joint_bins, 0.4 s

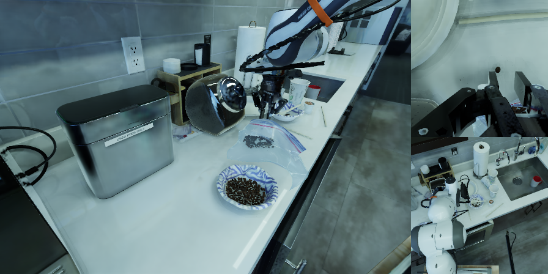R joints 8 19 -3 -119 1 139 -104, 586 54 55, 0 0 -100, -95 -31 -1, 26. Camera 81 566 402, 75 -38 -54, -44 -90 1

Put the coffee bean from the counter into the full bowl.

127 135 129 128 128 135 128 74
